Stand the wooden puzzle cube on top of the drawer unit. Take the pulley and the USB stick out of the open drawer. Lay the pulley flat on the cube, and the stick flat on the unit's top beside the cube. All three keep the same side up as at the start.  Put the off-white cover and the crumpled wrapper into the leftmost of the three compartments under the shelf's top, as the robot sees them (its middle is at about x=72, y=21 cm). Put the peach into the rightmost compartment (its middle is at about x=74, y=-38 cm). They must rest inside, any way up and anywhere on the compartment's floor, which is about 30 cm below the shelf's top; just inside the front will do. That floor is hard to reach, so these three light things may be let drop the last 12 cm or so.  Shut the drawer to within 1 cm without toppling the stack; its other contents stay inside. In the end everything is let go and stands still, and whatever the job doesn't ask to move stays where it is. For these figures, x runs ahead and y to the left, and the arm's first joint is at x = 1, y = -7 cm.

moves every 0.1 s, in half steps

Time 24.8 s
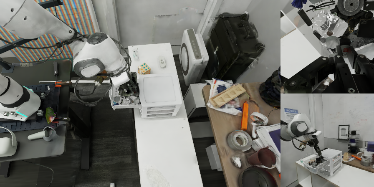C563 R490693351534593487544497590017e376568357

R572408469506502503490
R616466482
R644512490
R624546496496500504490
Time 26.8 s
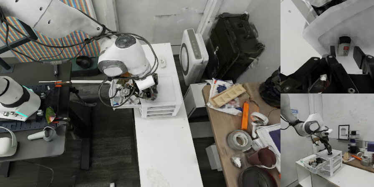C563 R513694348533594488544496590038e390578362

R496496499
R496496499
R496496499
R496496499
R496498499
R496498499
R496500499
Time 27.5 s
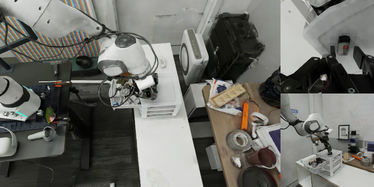C563 R513694348533594488545495589038e390577362

R496502499
R496502499
R496502499
hold
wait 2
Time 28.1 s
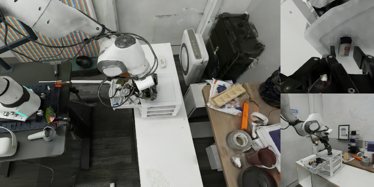C563 R513694347532594488545496589038e390577362

hold
hold
hold
R490480516501502501540
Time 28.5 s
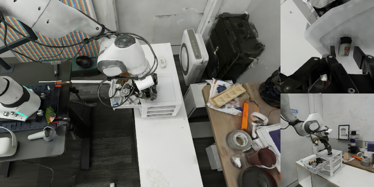C563 R512694347532594488545496589039e389577362

R479462527503504503540
R460460570506512508540
R445466605510518515536
R434480637512524520527
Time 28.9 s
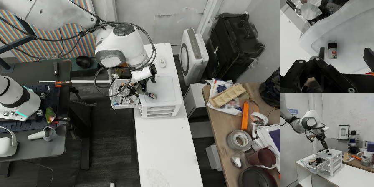C563 R507689357528595489550495586075e385574363

R431490651513528521518
R440508653513530521508
R452520652512530522500
R478546646512530522500
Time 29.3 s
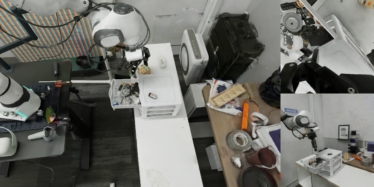C563 R496689381516598492562497578088e381573368

R499570647514530522500
R529604637512528520500
R548632628510526518500
R558648612509522517500
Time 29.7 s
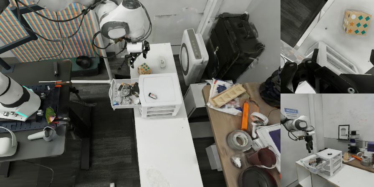C563 R494697397507600496571498570088e385579376

R559654600509518514500
R555636573509514511500
R544616552509510508500
R536578535509508506500
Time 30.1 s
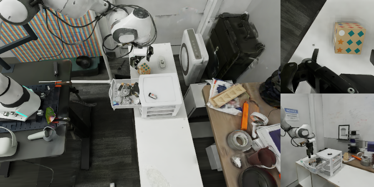C563 R499717408502600496576502565088e396593385

R527546527509506506500
R522524524509504503500
R517516522510502504500
R512516522510502504500
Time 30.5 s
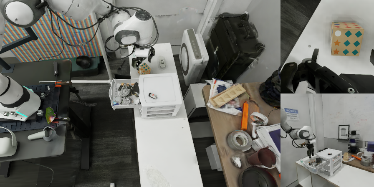C563 R501719409502600496577501564088e398597386

R510518521509502506500
R510518515507502504500
R509516508
R506510506
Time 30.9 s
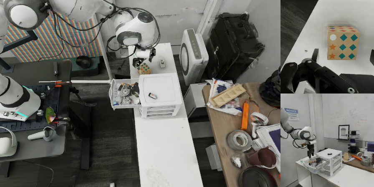C563 R502722411500600499578501563088e400599385

R503504503
hold
R497496500
R496496499
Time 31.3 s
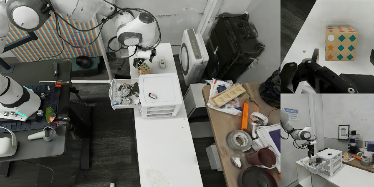C563 R502722411500600500577501563088e401600385

R496496499
R496496499
R496496499
R496496499
R496496499
R496496499
R496496499
R496496499
R496496499
R494498497
R496498496
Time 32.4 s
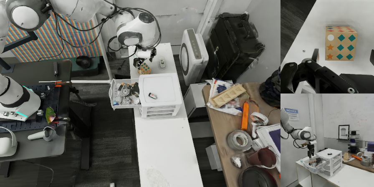C563 R502722411500600500577500563088e400599385

R496500496
R497500497
hold
hold
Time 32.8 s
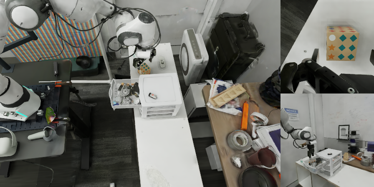C563 R502722411499600500577501563088e400599385

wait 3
R506520500
R508538500500502497500
R508554500
R511568503501504496500
R514568505501504496500
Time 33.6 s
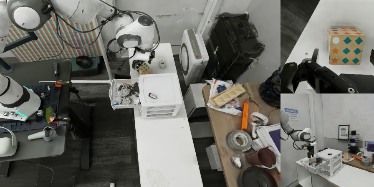C563 R500726410499600499578501563088e401601386

R514564508
R513546507501502496460
R513530507501502499460
R514518508501502499460
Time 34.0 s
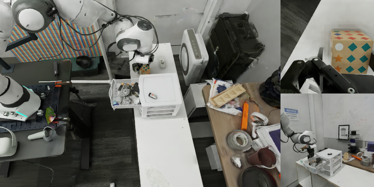C563 R500731410499600498578502562073e402603387

R516514510503502497460
R516512510503502497460
R516514510503502497460
R516514510503502497460
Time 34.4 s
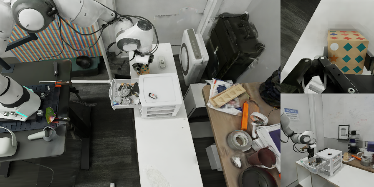C563 R500732410499600498578502562059e402603387

R516514510503502497460
R514514508
R513514507
R510514504
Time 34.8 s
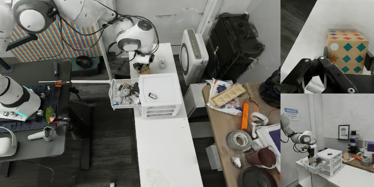C563 R501732411499600500578501562059e402604387

R507512501
R503512500
R503512500
R501512499
R501484499500498500490
R500456500
R500408497500484500490
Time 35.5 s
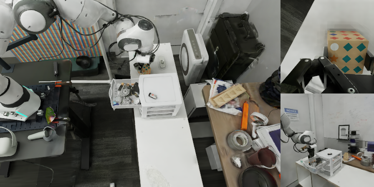C563 R502731411500600500578499563059e402603386

R497364494499472501490
R491322486497456503490
R484294476496446504490
R480286463496440504490
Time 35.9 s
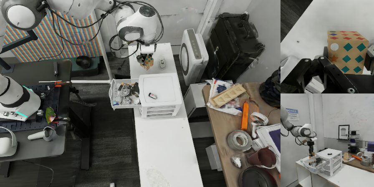C563 R505714414502600502567497574059e399597383

R477290455493436504490
R485310424493430504490
R492328400493426504490
R503380360493426504490
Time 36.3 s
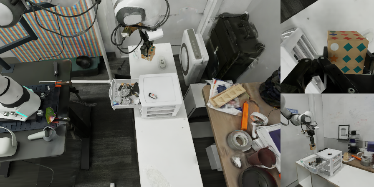C563 R506686408502600503539497592059e394585376

R513424332492430503490
R518470316492436503490
R518498316492442506490
R509516341492452506490
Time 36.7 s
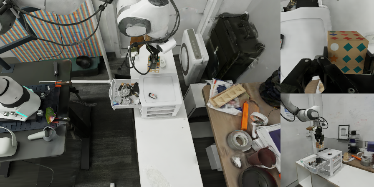C563 R512678384503600503508497600059e395583366

R504528367492462506490
R496540418493474504490
R494548458494484503490
R491544486496490501490
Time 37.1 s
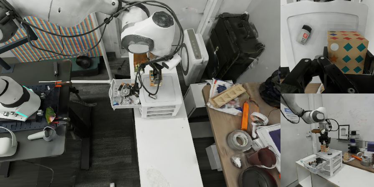C563 R515685367500600501494499600059e399585362

R487536496496494501490
R487518496
R486502492
R484500490497496500521
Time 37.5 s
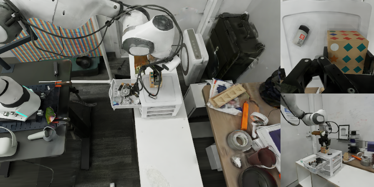C563 R515688368501600501493499600059e400586362

R484500490497496500521
R484500490497496500521
R484500490496498501513
R486496492
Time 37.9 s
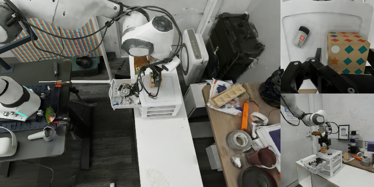C563 R515689368500600501493499600080e400586362

R489492492
R490490493
R491490494
R491492497
